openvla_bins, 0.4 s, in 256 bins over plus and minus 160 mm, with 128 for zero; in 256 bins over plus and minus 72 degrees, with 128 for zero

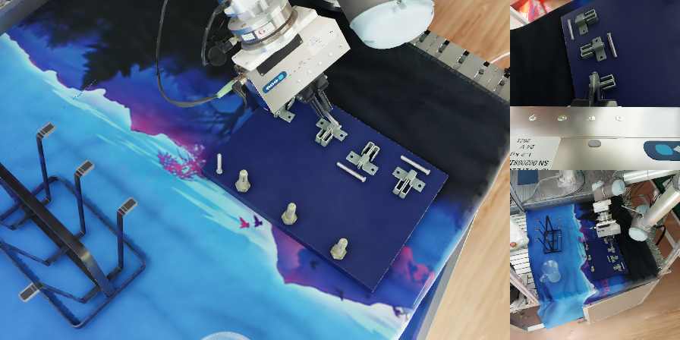R 103 -94 822, 52 66 54, -75 65 -8, 4. Camera 725, 5 -49 -87

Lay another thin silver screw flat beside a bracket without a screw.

138 117 138 109 103 106 0
